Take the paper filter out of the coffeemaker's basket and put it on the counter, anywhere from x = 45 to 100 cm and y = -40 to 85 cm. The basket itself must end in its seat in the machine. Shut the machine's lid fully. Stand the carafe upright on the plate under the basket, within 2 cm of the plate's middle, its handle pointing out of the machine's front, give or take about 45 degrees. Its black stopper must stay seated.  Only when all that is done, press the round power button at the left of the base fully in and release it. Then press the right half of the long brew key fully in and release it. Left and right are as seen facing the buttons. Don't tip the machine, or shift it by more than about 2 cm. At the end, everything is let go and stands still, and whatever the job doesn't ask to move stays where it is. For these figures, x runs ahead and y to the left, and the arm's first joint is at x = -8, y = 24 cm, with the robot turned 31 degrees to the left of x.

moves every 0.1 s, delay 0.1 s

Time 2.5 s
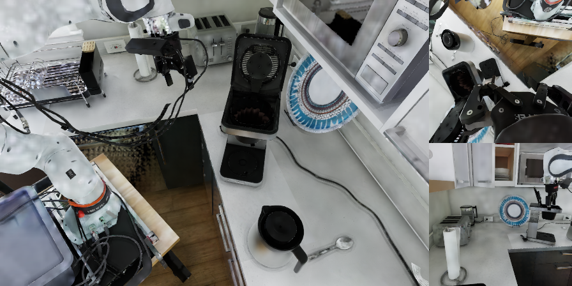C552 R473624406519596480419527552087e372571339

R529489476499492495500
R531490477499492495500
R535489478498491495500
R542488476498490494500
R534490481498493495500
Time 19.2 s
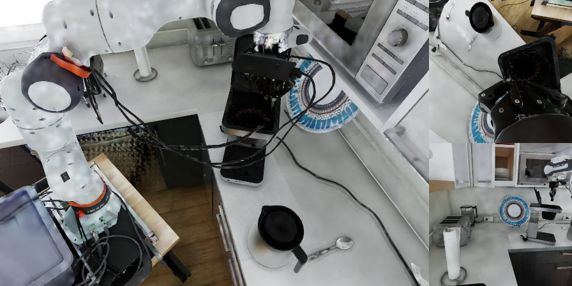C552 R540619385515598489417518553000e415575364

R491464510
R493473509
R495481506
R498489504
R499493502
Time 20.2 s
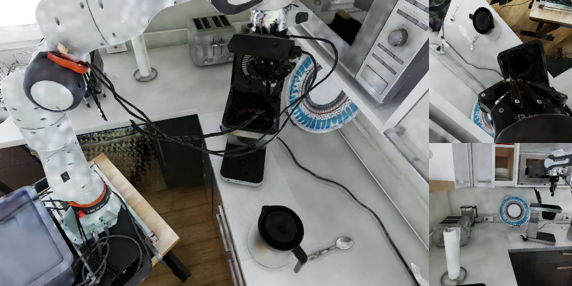C552 R537609387516598489417519553000e416575365

hold
hold
hold
hold
hold
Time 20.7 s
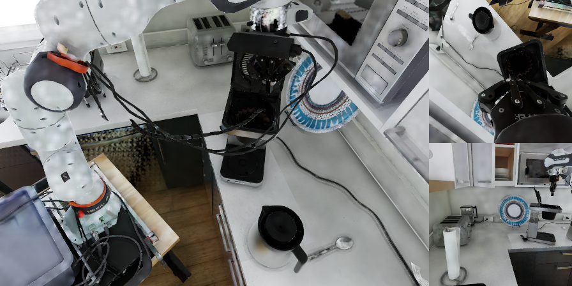C552 R537608388516598490417519553000e416575365

hold
hold
R505505496497500495526
R510510492494500490526
R515515488490500486540
R513519487489501484539
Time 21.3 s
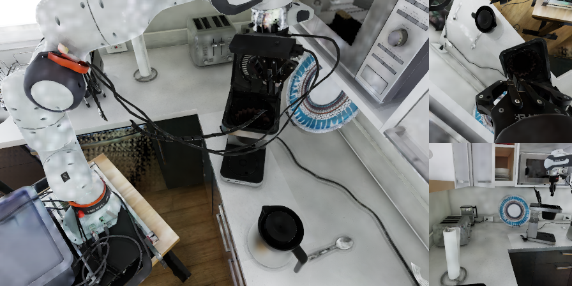C552 R540609387520597487418524552017e415575365

R509521488489500483540
R507522488489500483540
R503530489491499486540
R500539491493499488537
R497547494496499492527
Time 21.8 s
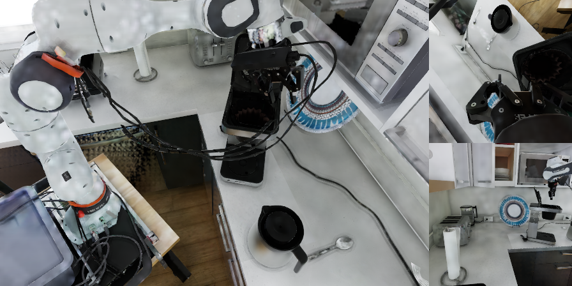C552 R548617382537590475424544548064e411573363

R494551496498499495518
R492539498500499496509
R491536498500499497500
R492532497500499496500
R492531497500499496500
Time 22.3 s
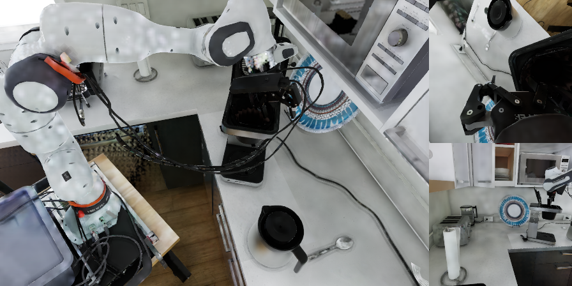C552 R549633382539588473425547547087e409572362

R492523496500500497500
R492520497500500497500
R494516497500500497500
R495515497499499496500
R495515497499499497500
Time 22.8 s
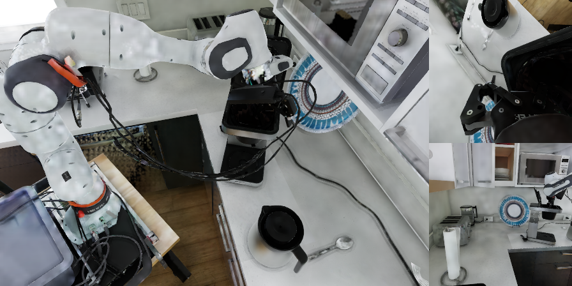C552 R548642382539588473426547547087e409572362

R495514497499499497500
R496512497499499497500
R497511497499499496500
R497511497500500496500
R497510497500500497500
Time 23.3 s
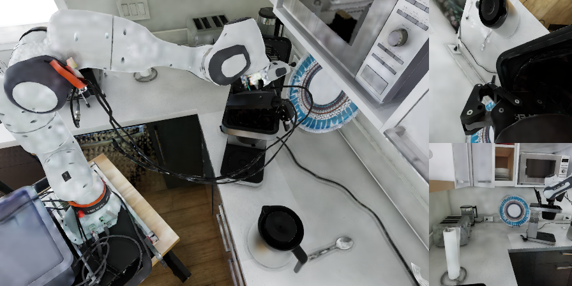C552 R548646382539588473425548547087e409572362

R497508497
R498505497499499497500
R498503498499499497500
R498502498499499497500
R498502498499499497500
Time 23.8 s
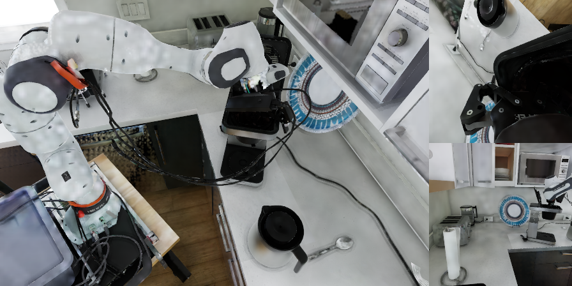C552 R548648381539588473426548547087e409572362

R498502498499499497500
R497502498
R496501498
R496499499
R498498498
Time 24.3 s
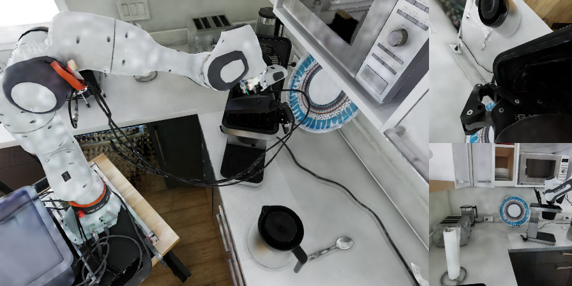C552 R548648381542587473426550546087e409572361

R501499497
R505499497
R507500497
R507500498
R506500500
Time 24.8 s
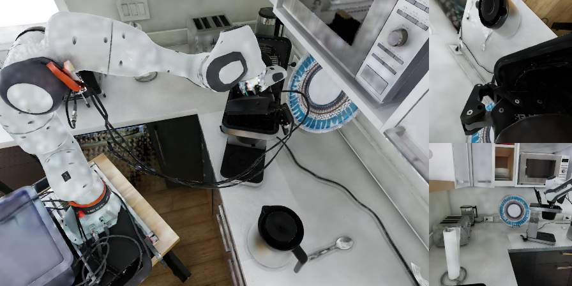C552 R548648380542587473427550546087e408572360

R506501501
R506501501
R506501501
R505501501
R505501501
R505501501
R505500501
R505499501
R504500501
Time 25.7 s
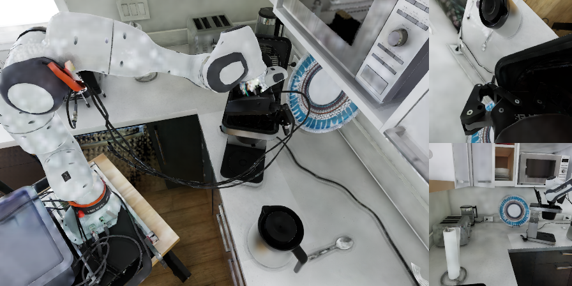C552 R548648379542586473427550546087e408572361

R503500500
R502500500
R502500499
hold
R502497498
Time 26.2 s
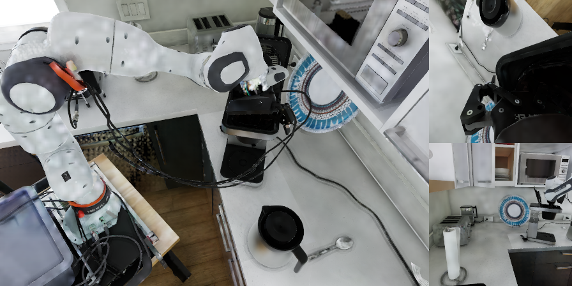C552 R549648380542587474426550546087e409572361

R502494498
R503491497
R503489497
R502487496
R501486497
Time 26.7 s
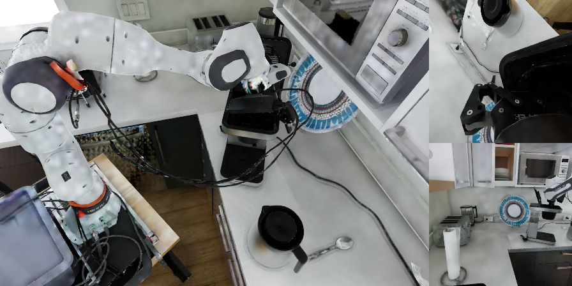C552 R550646380542587474426550546087e409572361

R500485497
R500485497
R499485497
R499485496
R499484496
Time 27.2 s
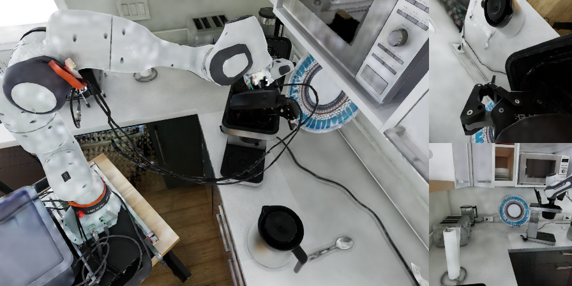C552 R551642380542587474426550546087e409572361

R499483496
R499481496
R500480496
R500478496500501500494
R500478496500501500494
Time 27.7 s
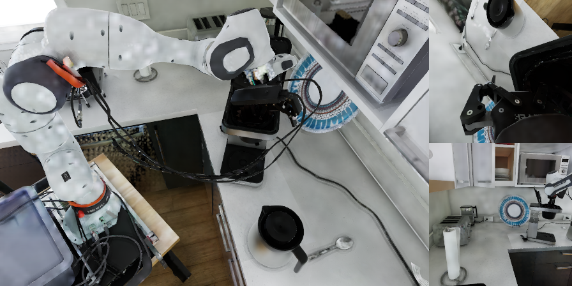C552 R551638379542587474426549546087e409572361

R498478497500501500485
R497479498500500501490
R495480498501500502482
R494481498501500503490
R494481499501501503482
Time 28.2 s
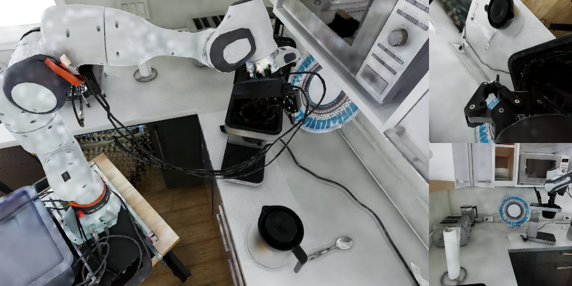C552 R551633380540588475425547547068e409572361

R494482499501501503490
R494483499501501503482
R495484499501500503490
R496489499501500502492
R498492497
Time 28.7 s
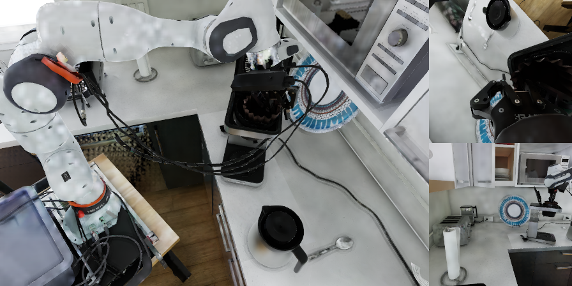C552 R549628381536591478423542548040e409572361

R499495497
R500497496
R500497496
R500497496
R500498496
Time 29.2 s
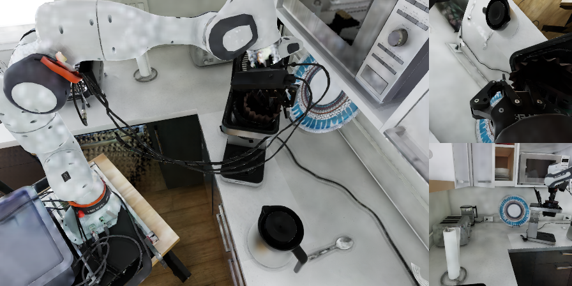C552 R548627381536591478423542548040e409572361

R500498496
R500499497
R500500498
hold
hold
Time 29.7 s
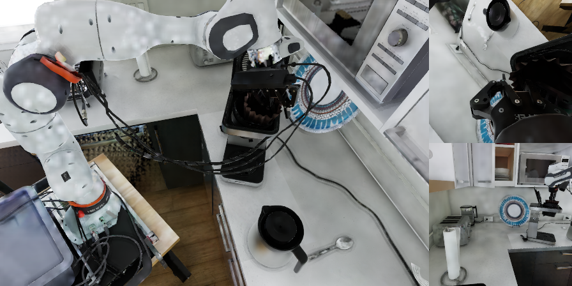C552 R548626381535591478423542549040e409572361

R499505500
R498509501
R497513501
R496517502
R495516502
R496513502
R498506501501500500493
R498502500502501501493
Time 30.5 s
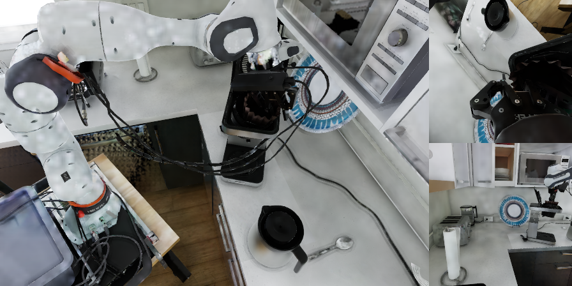C552 R548629381534591478422541548039e410573362

R498499500503501503492
R499495499504501505500
R500492499504500505494
R502490499504500505500
R501493502504500505494
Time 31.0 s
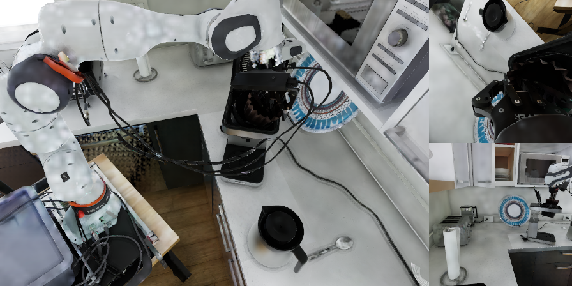C552 R547628380531593480421537550030e411573362

R500496504504500504500
R498499506504500504493
R496500508504500505495
R494500509504500505491
R495501508504500505494
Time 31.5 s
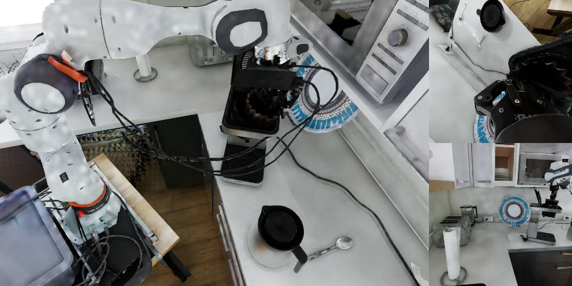C552 R547625380525595483419530551019e413574363

R494500509504500505490
R494499509504500505494
R492498510504500505487
R494497509503500504490
R495496509503500503492
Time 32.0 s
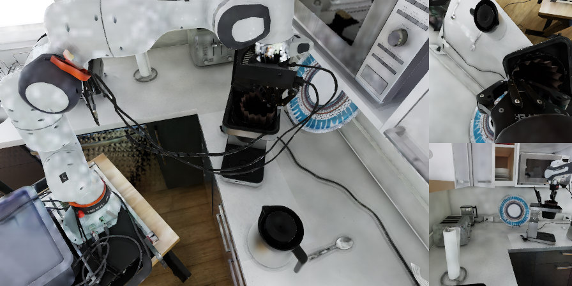C552 R543625382518597487417522552007e415575364

R498494507503500502495
R497482506
R495470508503500501500
R495464510
R494462511501500499499
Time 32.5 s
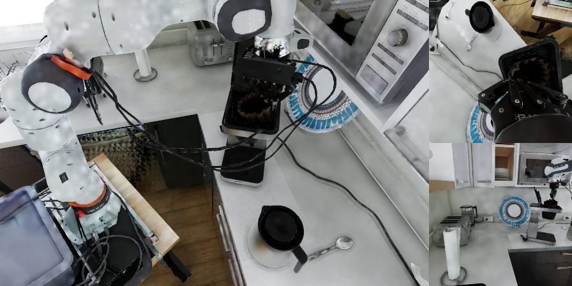C552 R540621384514598489417518552001e416575364

R491466513
R489470515500500500499
R490481513
R492489511
R494496509
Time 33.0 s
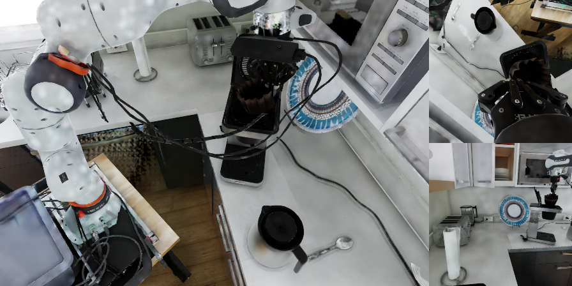C552 R539609385516598490417519552001e417575365

R494500508
R494500508
R494500508
R494499507
R495498506
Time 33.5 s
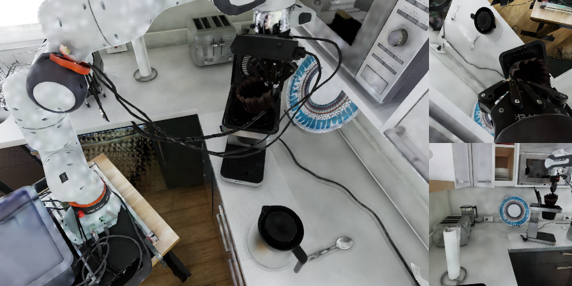C552 R539609386516598489417519552001e417576365

R496499504
R497499501
R498500499
R499500498
R499500498
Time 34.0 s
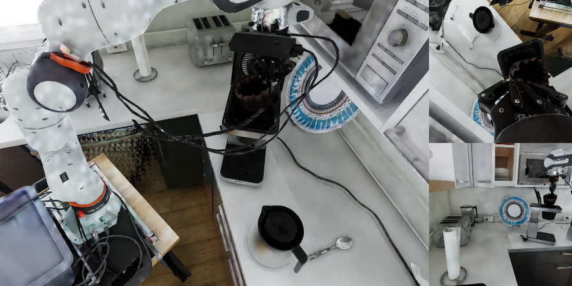C552 R538609388515598489417519552001e417576365

R499500498
R499500498
R499500498
R499500498
hold
hold
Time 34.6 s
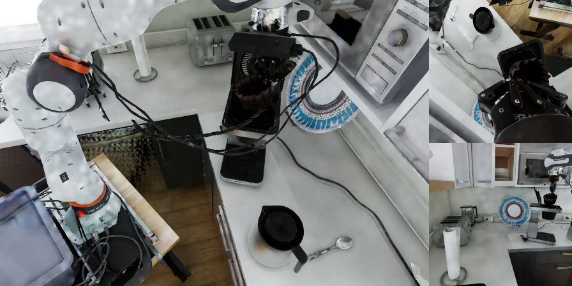C552 R538608387516598489417519553001e416575365

hold
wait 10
R486497503501501499499
R472493507
R461490509501503499499
R454488512502504499499
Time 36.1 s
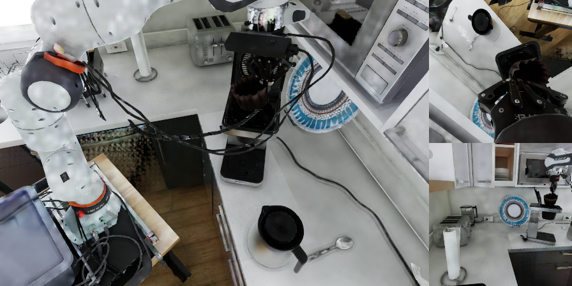C552 R534608388515598489417518553001e413574364

R450488513502505500499
R449491513502505500499
R448494514502507501499
R449497516502508501499
R449499517502510501499
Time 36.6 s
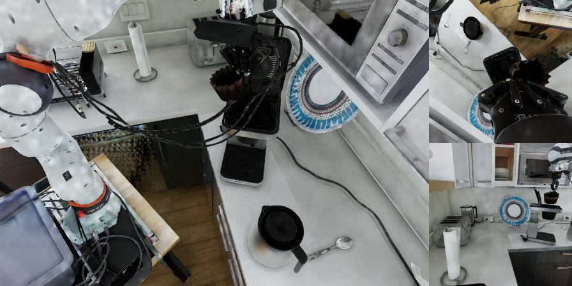C552 R517603392514599491420517557001e401570357

R450502519502512501499
R451505521503513501499
R452506522503514501499
R464505516502511500499
R466507517503512500499
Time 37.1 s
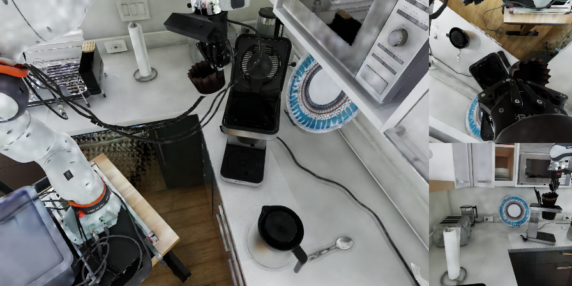C552 R500604399511599493427513567001e390569351

R466509520503514501499
R463511525504516501499
R471509523504513501499
R476514528505514501499
R481519533507515501499
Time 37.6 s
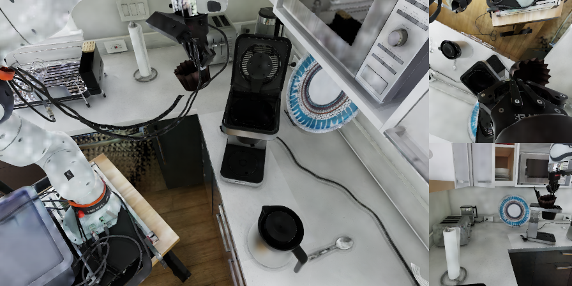C552 R488608404509599493438511577001e384569347

R484525539508517501499
R490519532506514501499
R497522533506513501499
R504523535506513501499
R508528539507515501499
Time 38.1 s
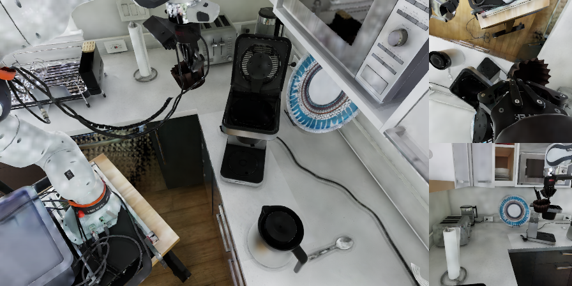C552 R482616414507600496450507587001e382569347

R509523533506512501499
R511525535505512501499
R513526537505512502499
R514529541506514502499
R513523534505511502499
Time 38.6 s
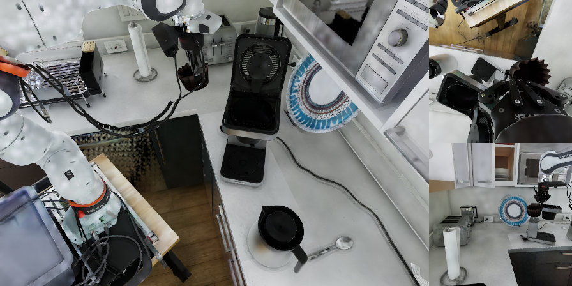C552 R484626424506600499462503593001e385569351

R514524535505511502499
R514525537506512502499
R515528541507514502499
R513523534505511501499
R513525534505512502499
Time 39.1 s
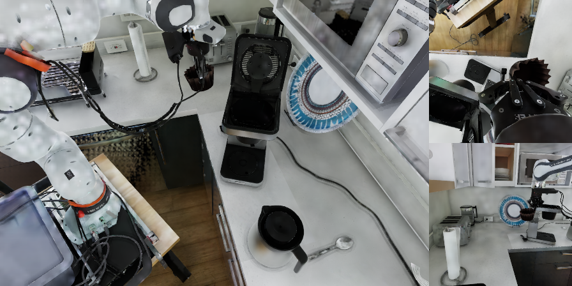C552 R487637434505600502474499596001e391569356

R514527536506513502499
R516530540506514502499
R514524533505511502499
R514527533505511502499
R515528534506512502499
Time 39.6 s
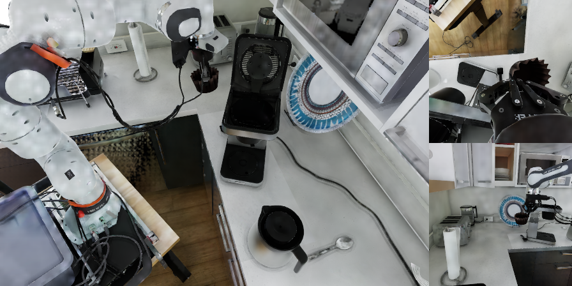C552 R490647444504600505485496599001e396570362

R517532537506514502499
R514526530505511503499
R514530529505511503499
R516532529506511503499
R518536531506513502499
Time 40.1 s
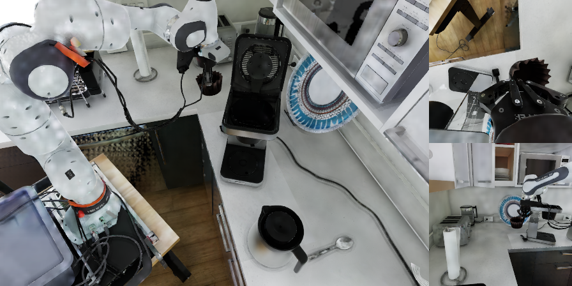C552 R492657451504600507495493600001e401571367

R515529526505510502499
R515533524505510502499
R515535522505510503499
R517540522506511503499
R515533518505509502499
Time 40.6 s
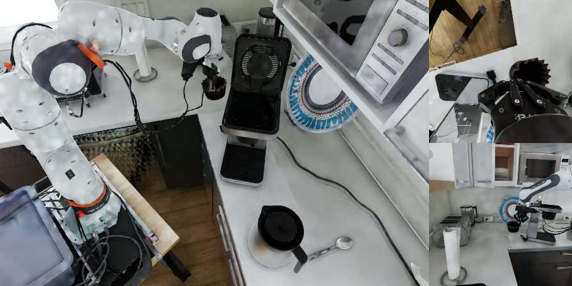C552 R496671458504599510505490599001e408574373

R515536517505509502499
R515536516505510502499
R515535516505510502499
R514533515504509502499
R512529513504507502499
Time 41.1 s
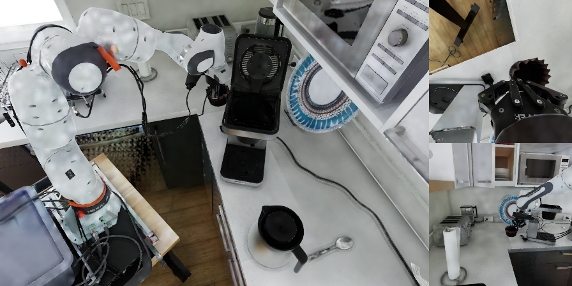C552 R500684462504599512513487598001e413578378

R510524511504506502499
R508519510504505502499
R507515509503505502499
R506513508503505502499
R506512508503505502499
